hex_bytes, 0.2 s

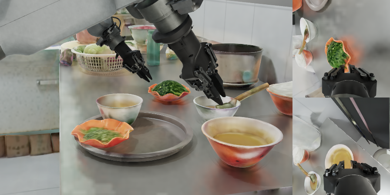R 153 220 701, 56 79 26, -37 51 -77, 23. L 13 351 1351, 67 71 -21, -57 68 46, 17. Camera 413, 0 30 95, 100 -1 0

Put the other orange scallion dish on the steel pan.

800800800800800800BBD8058198C67FC7FF7F9CC2
